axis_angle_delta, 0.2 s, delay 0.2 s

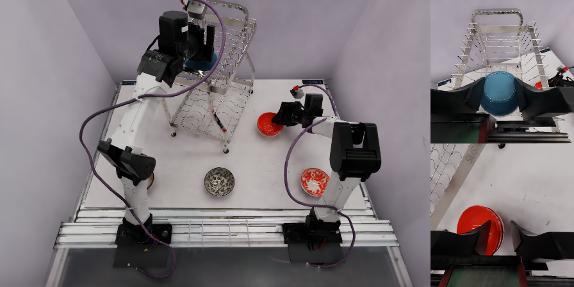R 481 -246 54, 69 47 -55, 32 -88 -35, 45. L 514 77 411, 91 -33 -26, -35 -94 -1, 69. Camera -123 24 856, 51 2 -86, 0 -100 -3

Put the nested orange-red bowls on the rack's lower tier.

right position: 0.0 0.1 -0.5; rotation: -0.17 0.01 -0.98 0.6; gripper: 0.0
left position: 0.7 0.0 -0.8; rotation: -0.06 0.98 0.19 0.2; gripper: 8.5
